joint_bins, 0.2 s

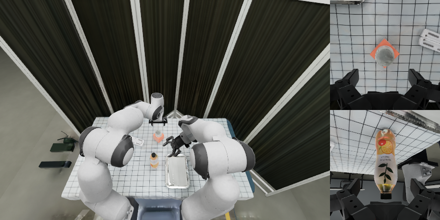R joints 17 3 -13 -144 56 107 -13, 343 -45 179, -36 76 -55, -91 -42 0, 85. L joints -25 13 3 -116 -1 128 110, 547 26 215, 0 0 -100, -5 100 0, 85. Camera -109 -39 1138, 67 1 -75, 3 -100 1

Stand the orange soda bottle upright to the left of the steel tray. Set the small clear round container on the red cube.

127 128 129 128 128 128 128 254 128 128 128 128 128 128 128 255
